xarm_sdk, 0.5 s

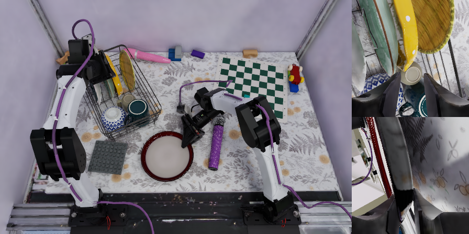R 261 -1 37, -46 75 -47, 25 -40 -88, 17. L 468 284 210, 72 -16 -68, 13 -92 36, 30. Camera -161 46 979, 50 -1 -87, -1 -100 1
right.set_servo_cartesian([260.8, -1.2, 36.8, -118.3, -0.5, 31.4])
right.set_gripper_position(165)
left.set_servo_cartesian([468.5, 284.3, 210.2, 151.8, -40.0, 27.2])
left.set_gripper_position(296)

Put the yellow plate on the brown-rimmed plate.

right.set_servo_cartesian([260.5, -1.9, 34.9, -117.5, -1.7, 31.4])
right.set_gripper_position(0)
left.set_servo_cartesian([478.8, 283.9, 199.6, 151.6, -40.0, 27.3])
left.set_gripper_position(295)
